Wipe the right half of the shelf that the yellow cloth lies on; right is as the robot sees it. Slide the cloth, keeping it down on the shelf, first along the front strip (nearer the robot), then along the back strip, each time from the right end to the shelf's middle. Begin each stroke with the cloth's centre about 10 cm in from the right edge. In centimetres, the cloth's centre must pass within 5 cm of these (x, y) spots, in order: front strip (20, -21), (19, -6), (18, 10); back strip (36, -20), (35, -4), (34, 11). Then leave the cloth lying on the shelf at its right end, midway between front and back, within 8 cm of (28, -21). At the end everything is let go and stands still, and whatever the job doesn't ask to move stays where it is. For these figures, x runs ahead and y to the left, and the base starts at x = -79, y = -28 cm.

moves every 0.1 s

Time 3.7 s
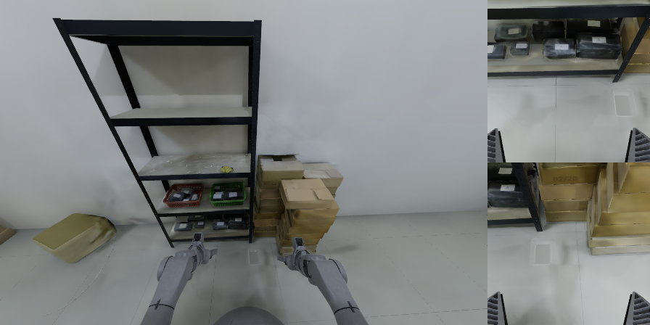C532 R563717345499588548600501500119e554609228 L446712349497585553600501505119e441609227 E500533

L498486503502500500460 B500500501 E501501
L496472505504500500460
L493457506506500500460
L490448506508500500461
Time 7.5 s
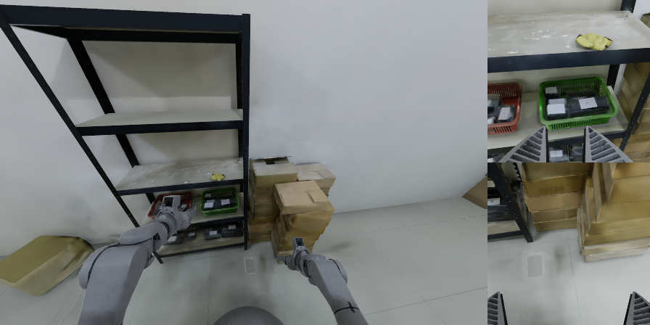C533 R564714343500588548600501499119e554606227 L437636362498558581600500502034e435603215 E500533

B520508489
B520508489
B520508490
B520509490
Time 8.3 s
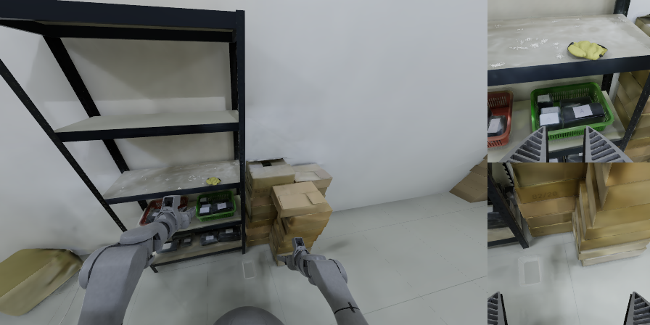C532 R561719347500588548600501499119e550611231 L434641367499558581600500502034e431608220 E500533

B520509489
B520509489
B520509490
B520509490
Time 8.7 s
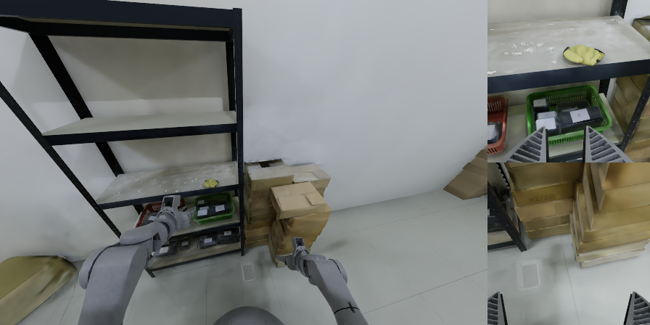C532 R562718345500588548600501498119e551609229 L435639366499558581600500501034e431606219 E500533

B520509489
B520509489
B520508489
B520508489
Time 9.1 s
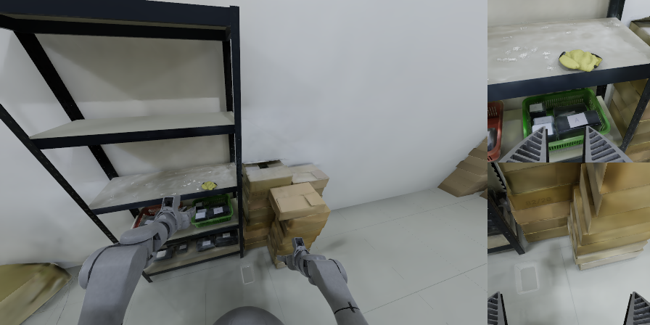C532 R567718347499588548600501500119e558609231 L439639365498558581600500503034e439606218 E500533

B520509489
B520509490
B520509490
B520509489
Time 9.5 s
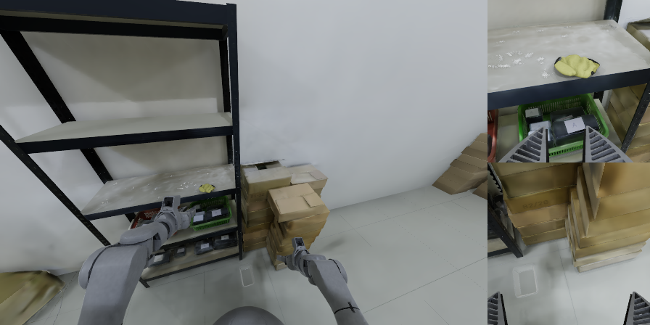C532 R562716345500588548600501499119e552608229 L434638364499558581600500502034e432605217 E500533

B520509489
B520509489
B520509489
B520509490
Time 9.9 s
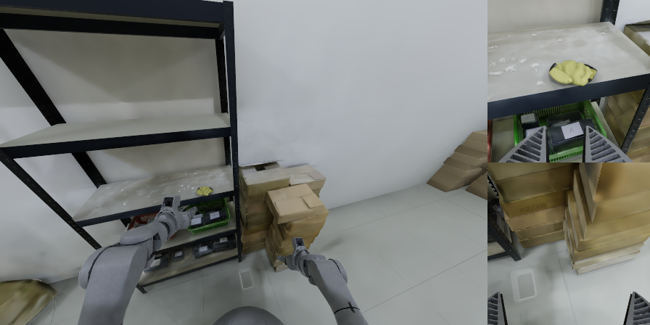C532 R561716349500588548600501498119e549608233 L434638370499558581600500501034e430605223 E500533

B520509490
B520509489
B520509489
B520509489
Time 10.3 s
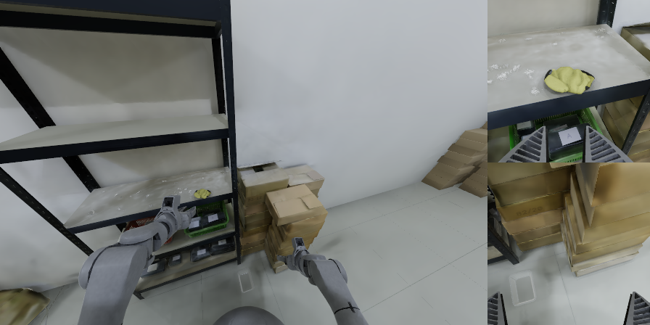C532 R562716347500588548600501499119e552608231 L435638366499558581600500502034e433605219 E500533

B520509489
B520509490
B520509489
B520509489
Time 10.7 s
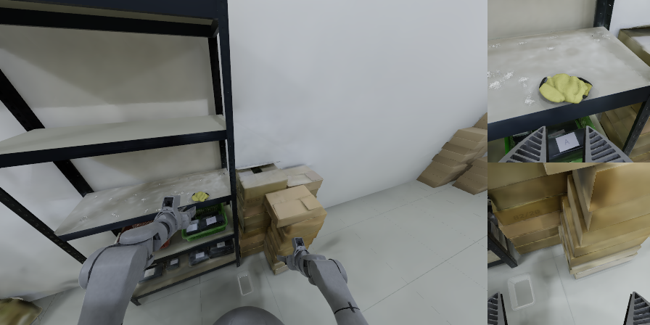C532 R561716347500588548600501499119e551608231 L433638367499558581600500502034e431605220 E500533

B520509489
B520509489
B520509490
B515507493
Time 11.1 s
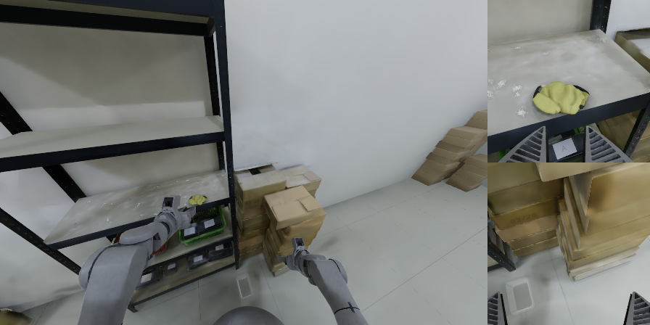C532 R563717346500588548600501499119e553609230 L435638365498558581600500502034e433605218 E500533

B511505496
B507503498
hold
hold
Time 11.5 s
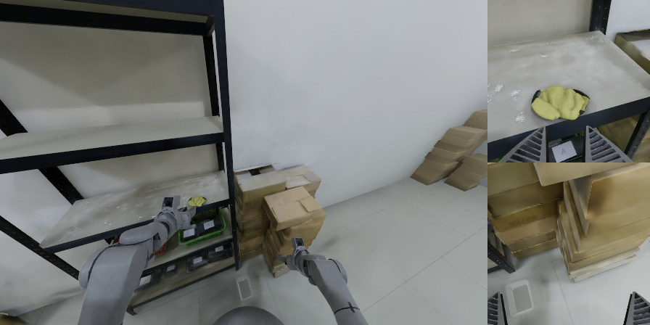C532 R561717347500588548600501499119e552609230 L434638366498558581600500502034e432606219 E500533

hold
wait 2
L500502506e499501506
L498508523e497504521
L496514544e495507540
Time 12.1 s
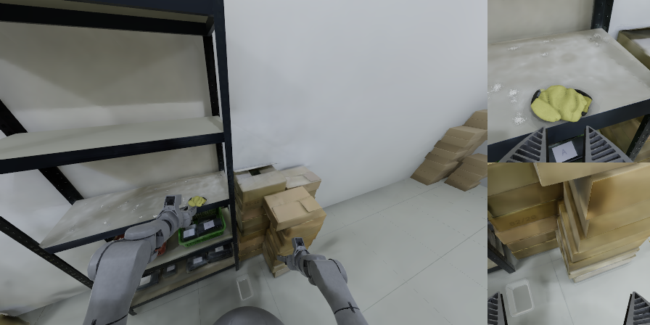C532 R561717347500588548600501499119e552609230 L433642371498559580600499503034e431606224 E500533

L494512561e494506554
L492508565e494503558
L492502558e495500551
L495498540e496498534
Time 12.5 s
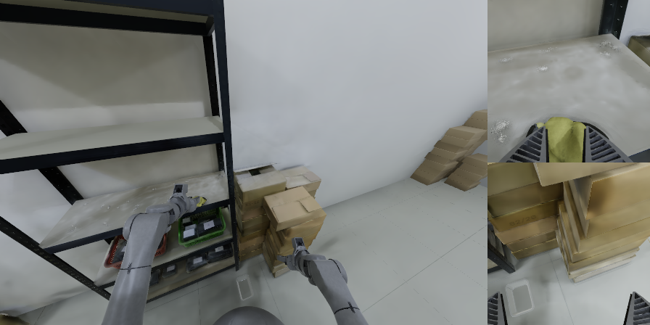C532 R561717347500588548600501499119e552609230 L431647392498559581600499503034e430608243 E500533

L498496520e498499516
L499497507
L500498502
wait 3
L500505501
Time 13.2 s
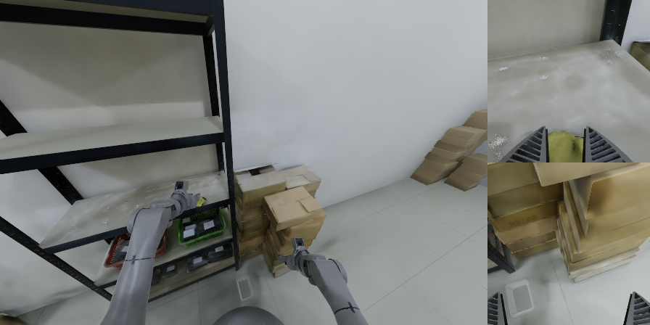C532 R561717347500588548600501499119e552609230 L430646395498558581600499502034e429607246 E500533

L500512500
L500517499
L500519497
L501518497
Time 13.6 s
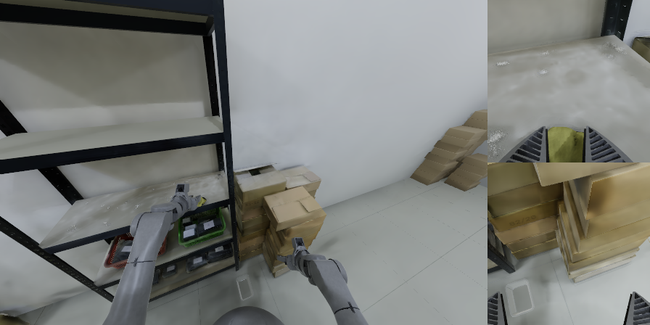C532 R561717347500588548600501499119e552609230 L430650396498558582600500502034e429608245 E500533

L501519497
L501520497
L501518496
L506515496
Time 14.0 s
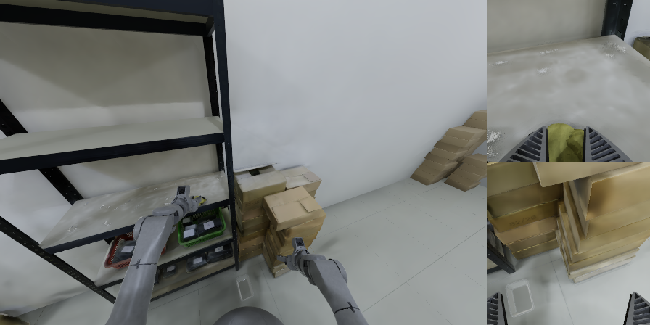C532 R561717347500587548600501499119e552609231 L430653398498556583600500502034e430608245 E500533

L512514498
L517512500
L519511502
L518511502
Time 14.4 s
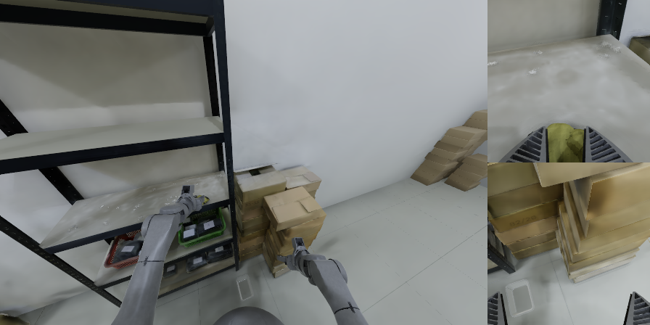C532 R561717347500587548600501499119e552609231 L434653399497556583600501503034e432608247 E500533

L517511501
L515511500
L516511500
L517511501
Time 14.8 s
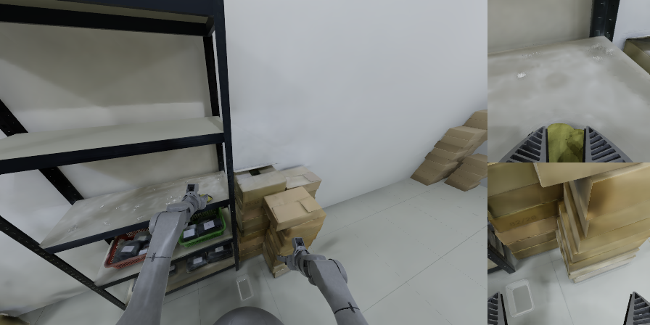C532 R561717347500587548600501499119e552609231 L439653402497556583600501503034e435608249 E500533

L518511501
L518511502
L519511502
L519511502
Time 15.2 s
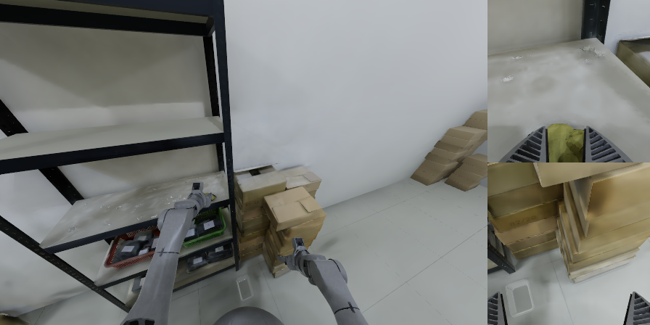C532 R565716346500587548600501499119e555608229 L447653403497556583600501503034e441608251 E500533

L516511500
L516511500
L517511501
L519511501
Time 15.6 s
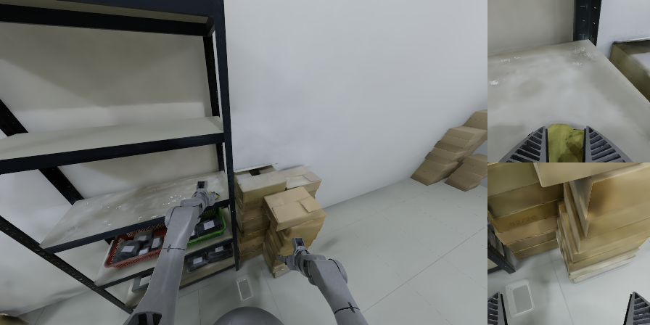C532 R565716346500587548600501499119e555608229 L452653406497556583600501503034e443608254 E500533

L519511501
L519511501
L519511502
L517511500
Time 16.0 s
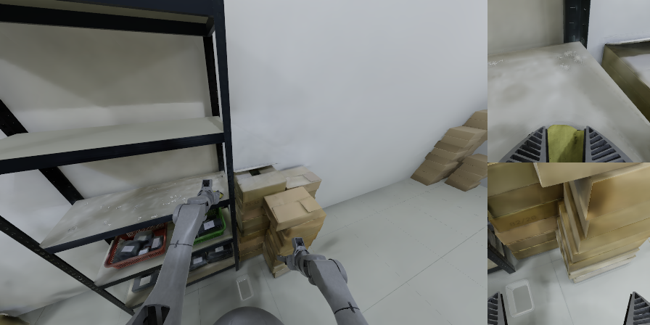C532 R565716346500587548600501499119e555608229 L457653408497556583600501503034e446608256 E500533

L506511495
L495511491
L489511489
L484512488
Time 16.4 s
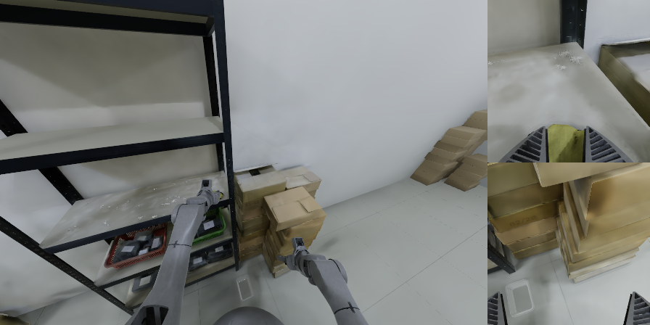C532 R565716346500587548600501499119e555608229 L456653408499556583600499502034e445608256 E500533

L482512488
L482512488
L482512488
L481512487
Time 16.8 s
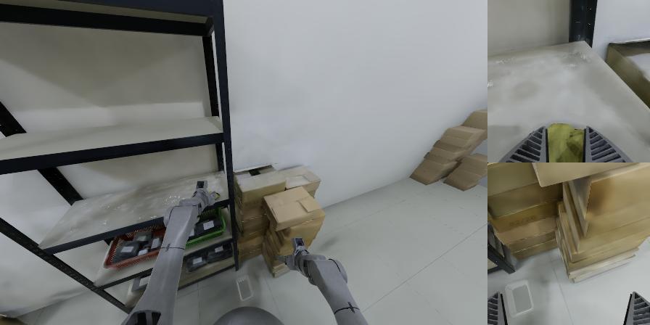C532 R565716346500587548600501499119e555608229 L451653406499556583600499502034e442608253 E500533

L485512489
L485512489
L484512488
L481512487
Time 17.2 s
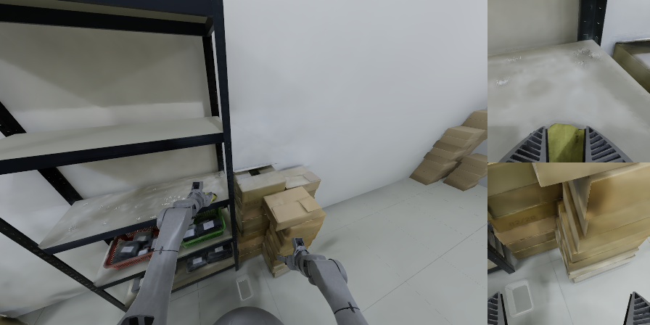C532 R565716346500587548600501499119e555608229 L446653404499556583600499502034e439608251 E500533

L482512487
L481512487
L482512487
L482512487
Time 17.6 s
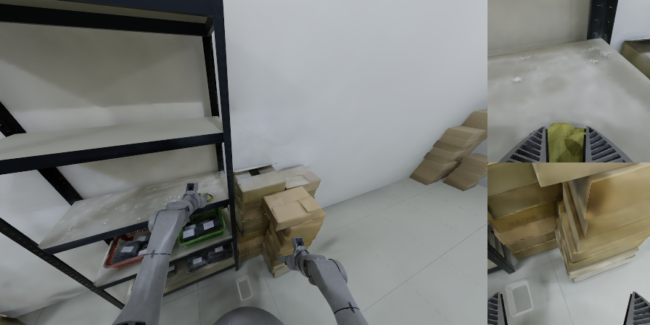C532 R565716346500587548600501499119e555608229 L441653402499556583600499502034e436608249 E500533

L482512487
L485512489
L485512489
L483511488
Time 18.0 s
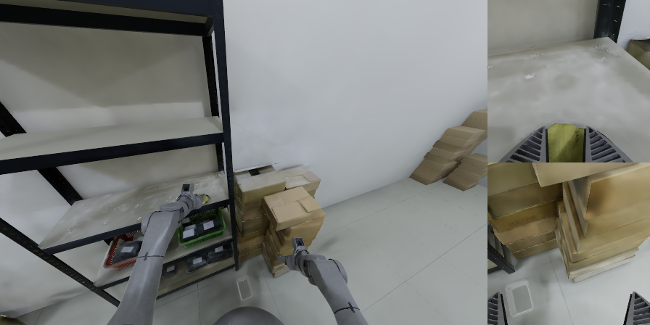C532 R565716346500587548600501499119e555608229 L436653401499556583600499501034e434607247 E500533

L481512487
L482512487
L482511487
L481511487
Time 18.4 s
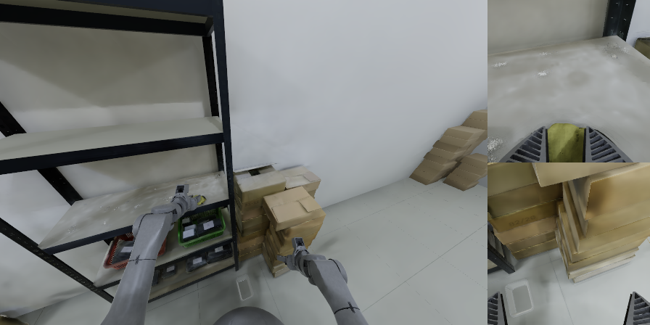C532 R565716346500587548600501499119e555608229 L430653398499556583600499501034e431607245 E500533

L481512488
L481511488
L485511489
L485512489
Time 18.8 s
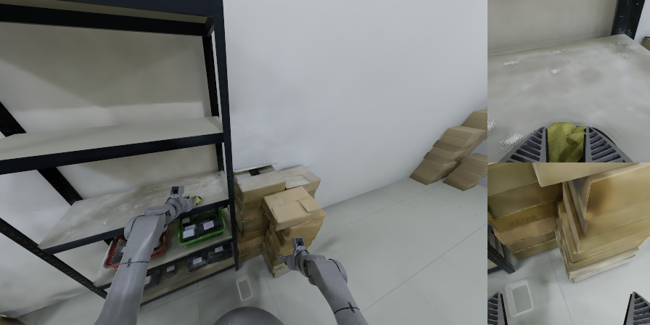C532 R565716346500587548600501499119e555608229 L426653397499556583600499501034e428606243 E500533

L483511488
L481511487
L482512488
L482512488
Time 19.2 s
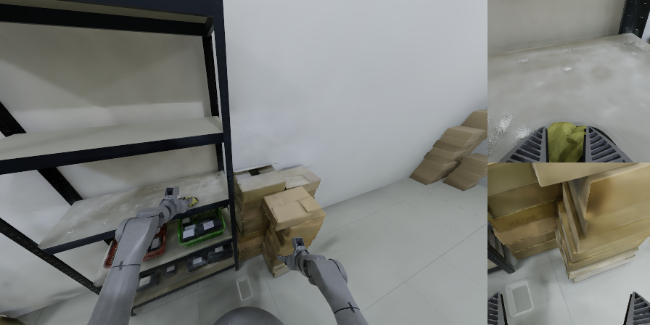C532 R565716346500587548600501499119e555608229 L420653395499556583600499501034e426605241 E500533

L481511488
L481511487
L481512488
L486511490
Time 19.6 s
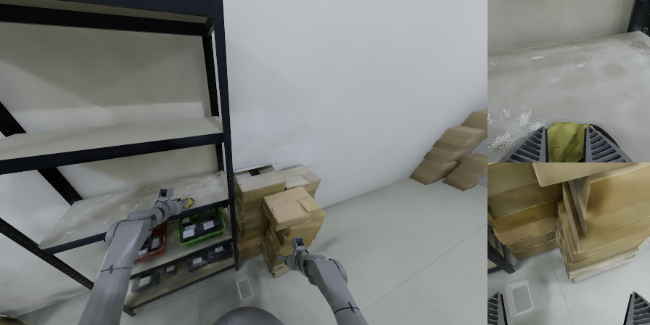C532 R565716346500587548600501499119e555608229 L415653393499556583600500501035e423604239 E500533

L486511490
L484511489
L482511488
L482510488
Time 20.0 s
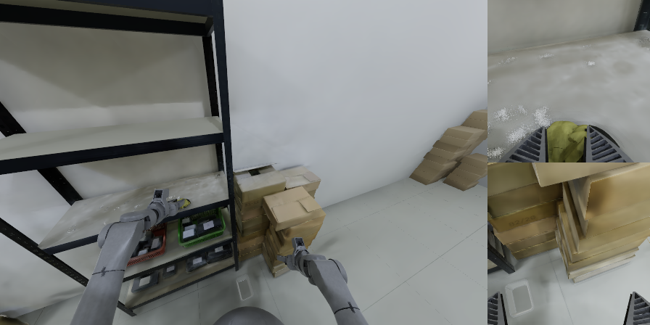C532 R565716346500587548600501499119e555608229 L410653391499556583600500501035e421603238 E500533

L482510488
L482510488
L482510489
L482510489
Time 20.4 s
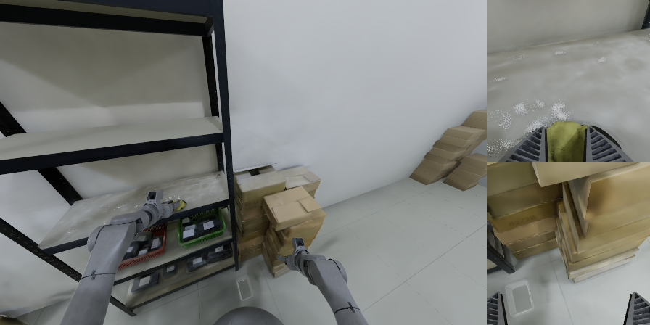C532 R565716346500587548600501499119e555608229 L404653389499557582600500501036e419602236 E500533

L486509490
L486509490
L484509489
L482509489
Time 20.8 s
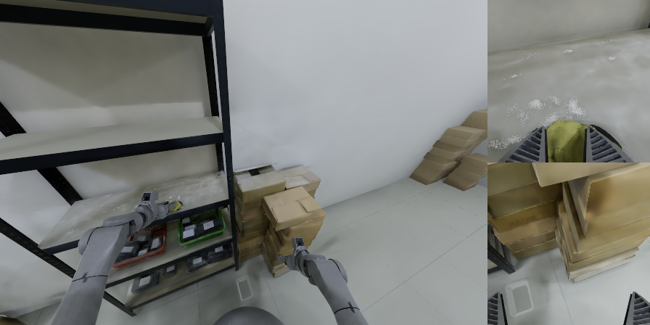C532 R565716346500587548600501499119e555608229 L399653387499557582600500502036e417601235 E500533

L483509489
L482509489
L482509489
L482509489
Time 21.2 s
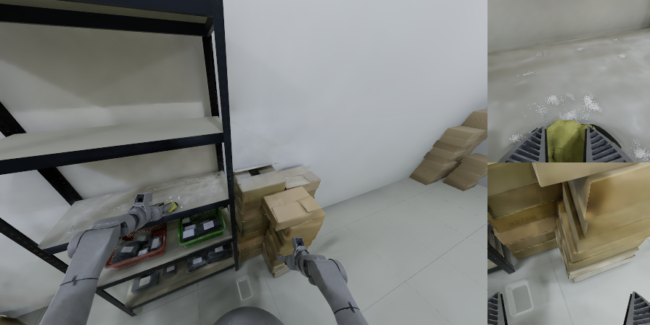C532 R565716346500587548600501499119e555608229 L394653385499557582600500501036e415600234 E500533

L483509489
L486509490
L486509493
L484509496
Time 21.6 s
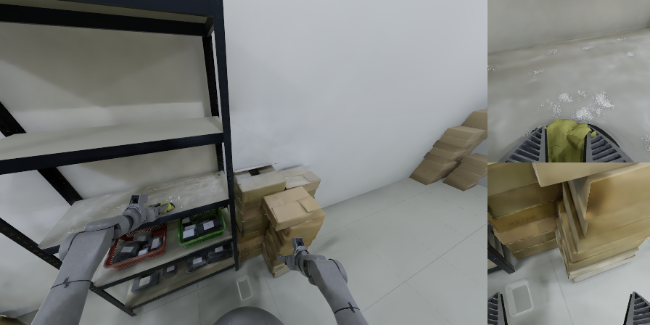C532 R565716346500587548600501499119e555608229 L389653384499557582600500501036e413598233 E500533

L481509497
L480509497
L480509497
L484509496
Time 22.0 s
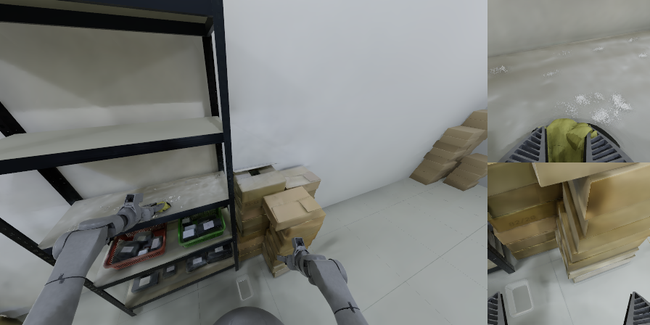C532 R565716346500587548600501499119e555608229 L384654385499557582600500501036e410597235 E500533

L491509501
L495509507
L498508510
L500508511
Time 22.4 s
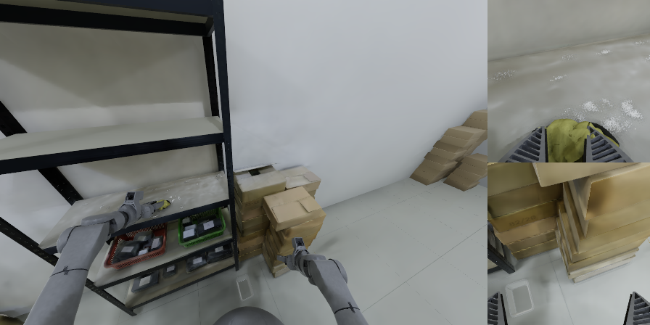C532 R565716346500587548600501500119e555608229 L382654389499557582600500502036e409596239 E500533

L500509511
L500509510
L505508507
L511508505
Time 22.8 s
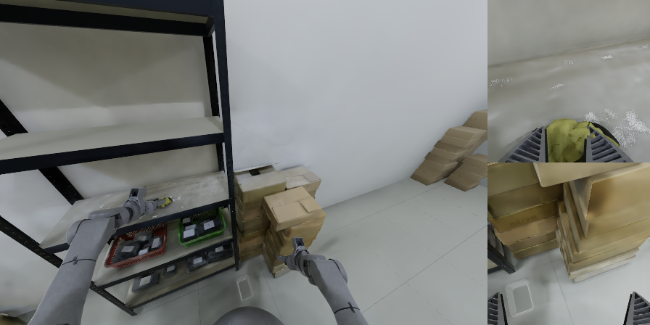C532 R565716346500587548600501499119e555608229 L383654394498557582600501502036e410596243 E500533

L515509504
L517509504
L517509504
L518509505
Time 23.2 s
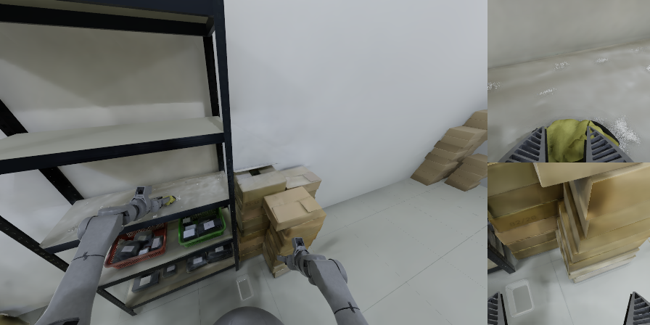C532 R565716346500587548600501499119e555608229 L387654397497557582600501503036e411597246 E500533

L518508505
L518509504
L513509502
L514509502
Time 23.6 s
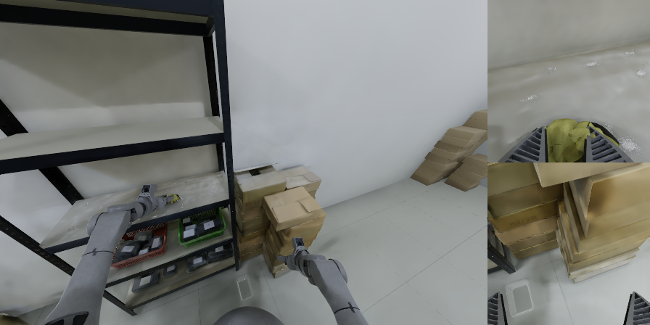C532 R565716346500587548600501499119e555608229 L392654400498557582600501502036e413598248 E500533

L515509503
L518509504
L518509504
L518509504
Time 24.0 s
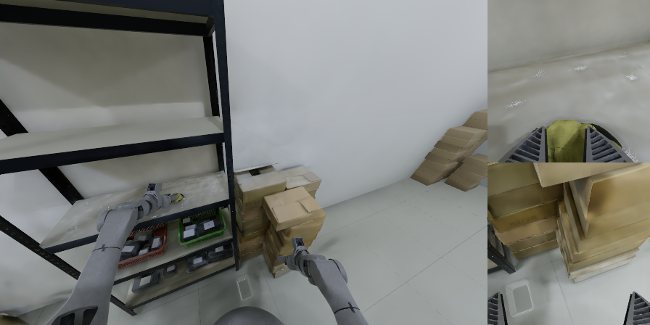C532 R565716346500587548600501499119e555608229 L396654403497557582600501503036e415599251 E500533

L517509504
L518509504
L517509504
L514509502
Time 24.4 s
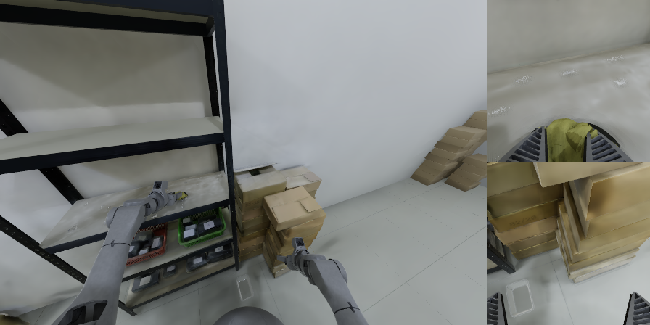C532 R565716346500587548600501499119e555608229 L401653406498557582600501502036e417600253 E500533

L513509502
L514509503
L516509504
L517509504
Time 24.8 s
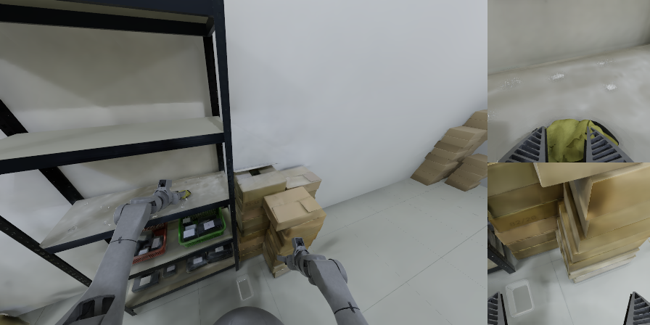C532 R565716346500587548600501499119e555608229 L406653409498557582600501502036e419600256 E500533

L516509504
L516509505
L516509505
L517509504
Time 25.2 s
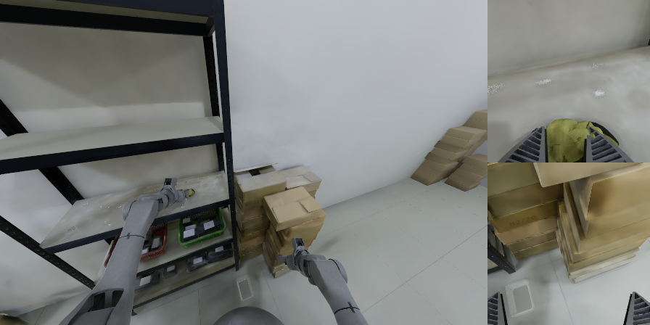C532 R565716346500587548600501499119e555608229 L411653412498557582600501502036e422601259 E500533

L513509501
L512509502
L514509503
L516509504
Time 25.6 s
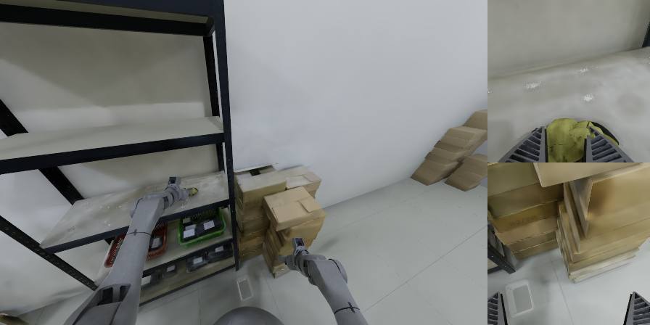C532 R565716346500587548600501499119e555608229 L415653414498557582600501502036e423601261 E500533

L516509504
L516509504
L517509504
L517509504
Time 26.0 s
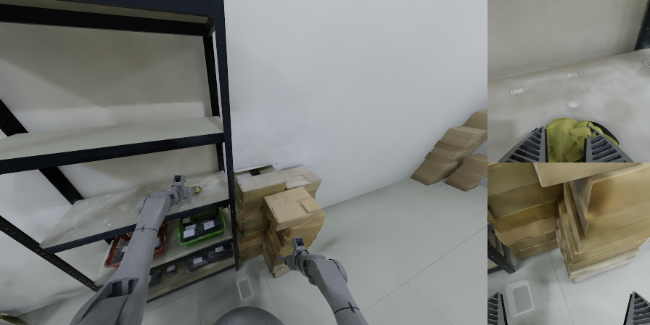C532 R565716346500587548600501499119e555608229 L420653418498557582600501503036e426601264 E500533

L517509505
L513509502
L513509502
L515509503
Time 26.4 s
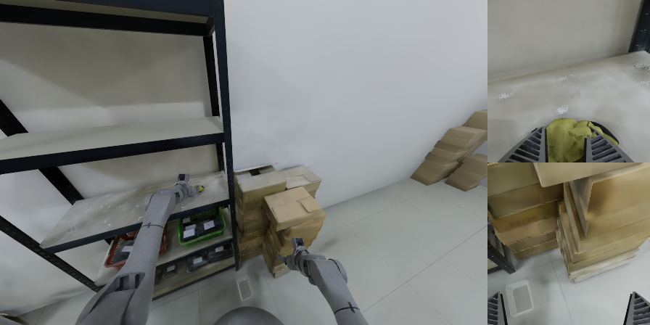C532 R565716346500587548600501499119e555608229 L424653420497557582600501503036e428601267 E500533

L518509504
L518509505
L517509505
L518509504
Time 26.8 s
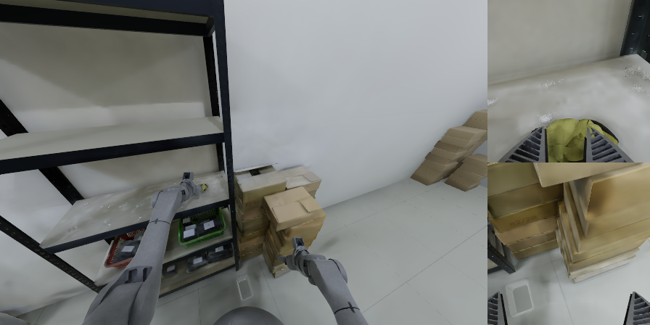C532 R565716346500587548600501499119e555608229 L429653424497557582600501503036e431600270 E500533

L518509504
L518509504
L514509502
L514509502
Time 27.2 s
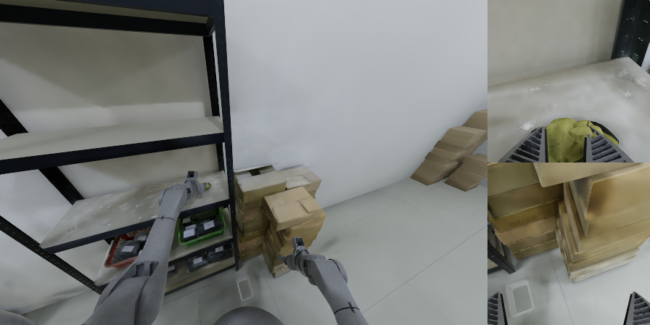C532 R565716346500587548600501499119e555608229 L434653426497557582600500503036e433600273 E500533

L516509503
L518509504
L518509505
L518509505
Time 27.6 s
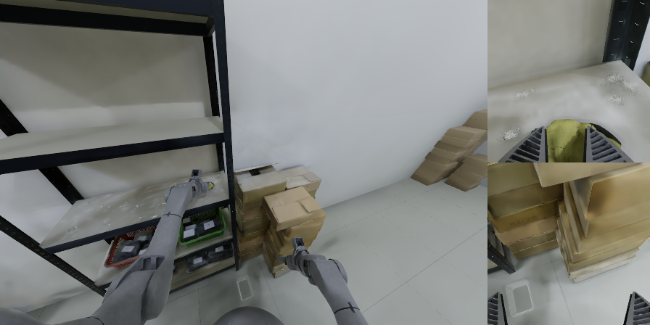C532 R565716346500587548600501499119e555608229 L438653429497557582600500503036e436599276 E500533

L518509504
L518509504
L518509504
L515509502
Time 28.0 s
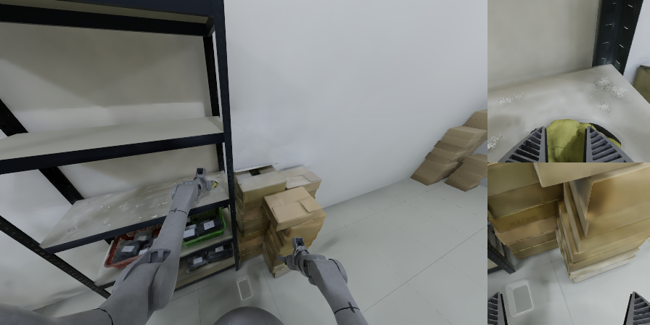C532 R565716346500587548600501499119e555608229 L443653433497557582600500503036e438598279 E500533

L511509504
L508509508
L507509510
L507509511
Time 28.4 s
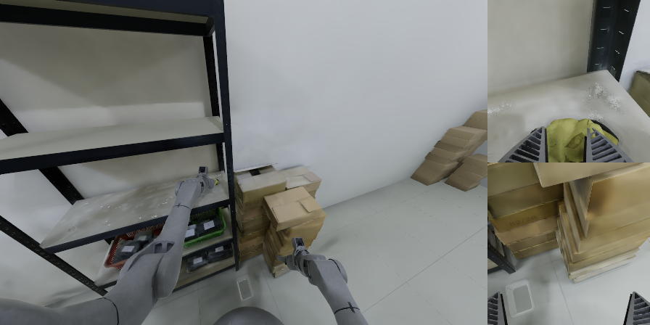C532 R565716346500587548600501499119e555608229 L445653437498557582600500503036e439595284 E500533

L507509511
L507509511
L506509508
L498509503
